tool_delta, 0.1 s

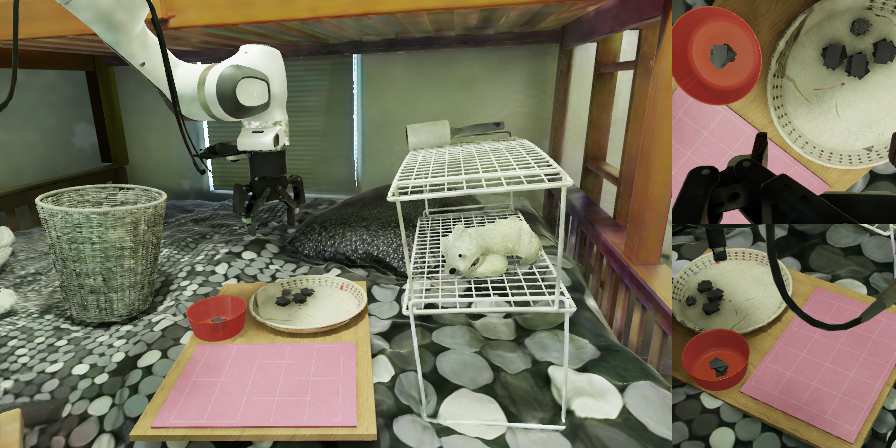R -139 278 873, -2 100 -2, 78 2 63, 88. Camera 488, -1 29 96, 100 4 0

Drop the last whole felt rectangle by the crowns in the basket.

R501503498499500500499
